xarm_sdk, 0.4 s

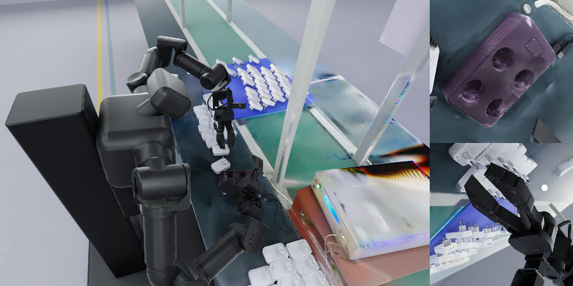R 349 -2 163, 28 94 -18, 63 -4 77, 108. L 321 156 117, -10 -63 -77, -84 -36 40, 46. Camera 22 -679 1002, 20 69 -70, 96 -28 0
right.set_servo_cartesian([348.8, -2.1, 162.5, 103.1, -37.5, 155.3])
right.set_gripper_position(850)
left.set_servo_cartesian([320.8, 156.5, 116.5, 152.4, -29.6, -52.3])
left.set_gripper_position(360)

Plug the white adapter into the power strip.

right.set_servo_cartesian([349.0, -2.1, 162.5, 103.1, -37.4, 155.4])
left.set_servo_cartesian([310.7, 163.6, 107.6, 162.7, -27.4, -59.9])
left.set_gripper_position(432)
